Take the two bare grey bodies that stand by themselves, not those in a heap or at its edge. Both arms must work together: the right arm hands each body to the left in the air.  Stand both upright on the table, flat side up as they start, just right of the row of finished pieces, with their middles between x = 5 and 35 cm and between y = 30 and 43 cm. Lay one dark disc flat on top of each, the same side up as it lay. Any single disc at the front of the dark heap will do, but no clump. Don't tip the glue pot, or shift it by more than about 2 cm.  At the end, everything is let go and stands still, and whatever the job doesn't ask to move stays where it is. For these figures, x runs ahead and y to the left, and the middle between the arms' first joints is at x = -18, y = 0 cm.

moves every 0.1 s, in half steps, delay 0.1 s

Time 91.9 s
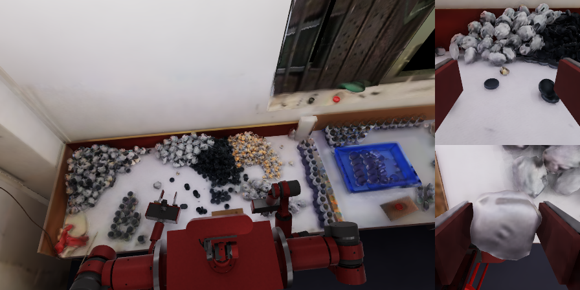C558 R546817346500600500598500519045e567808308 L429820373520512597598501480066e412803223

R370492528500444500490 L608482445502544500500
R368490528500444500490 L611482443502542500500
R370490526500448500490 L609482443502540500500
R368490528500452500490 L602480449502532500500
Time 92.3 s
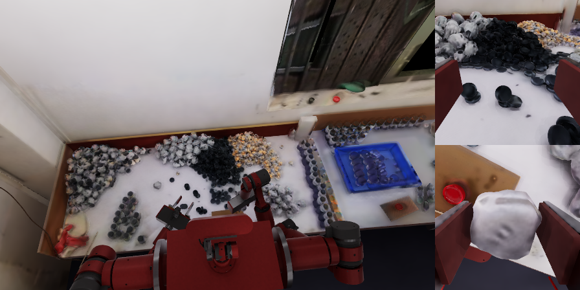C558 R518816352500600500582500557045e552800315 L453816360550511586587500450066e390805222

R368490528500458500490 L594482452502526500500
R372490527502472502490 L568486465502514500500
R379490525502484502490 L543490478
R412492519500494500490 L521494490
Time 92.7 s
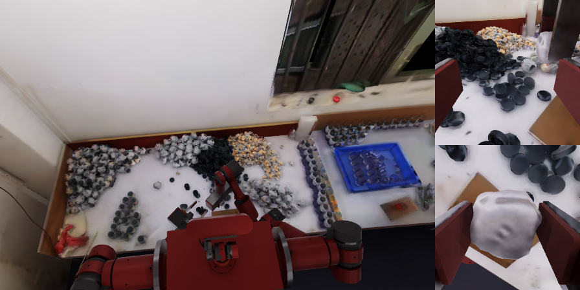C558 R490814358500600500564500577045e539790321 L470812352562510578578501437066e384806226

R440492512 L506500497
R471496505
R492498501
hold
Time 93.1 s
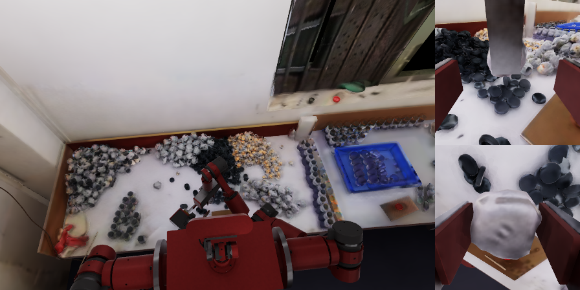C558 R479813360500600500563500578045e531784322 L472811351562509578578501437066e387806225

hold
L510500515
L523502531
L535498546
L542498555
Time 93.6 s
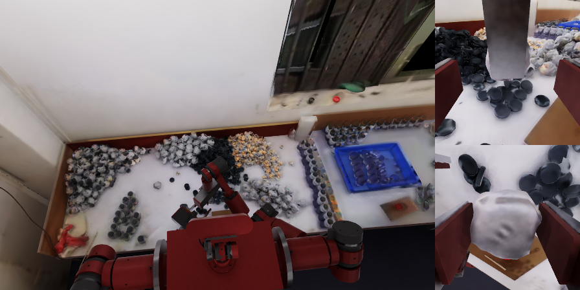C558 R479813360500600500563500578045e531784322 L475812355562510578578501438066e390808229

L532496544
L519496526
L511498511500500500460
L504500504498500500460
